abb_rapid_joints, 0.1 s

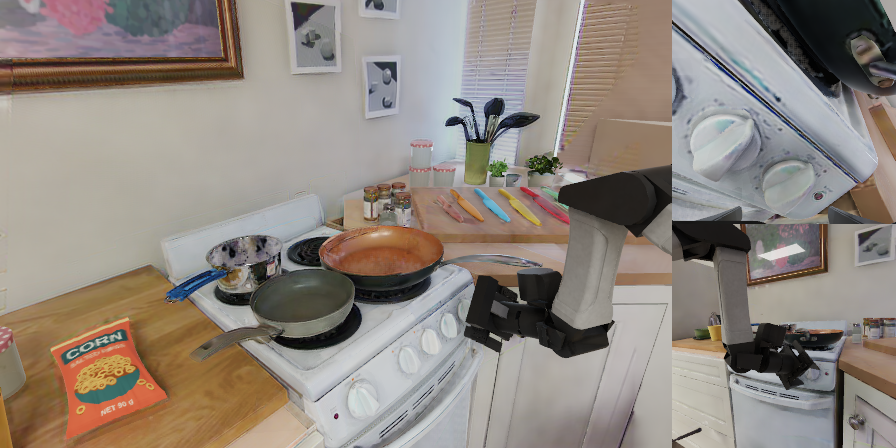R joints -29 152 64 69 -17 -56, 485 -250 -56, 93 -18 -32, 11 -68 73, 74. Camera 150 441 438, 71 -62 -34, -68 -73 -7
MoveAbsJ [-28.9,151.9,63.6,69.0,-16.9,-55.8], vmax, fine, tool0;
g_MoveTo 74.0;

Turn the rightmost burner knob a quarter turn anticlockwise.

MoveAbsJ [-28.1,151.3,64.6,68.5,-17.5,-54.6], vmax, fine, tool0;
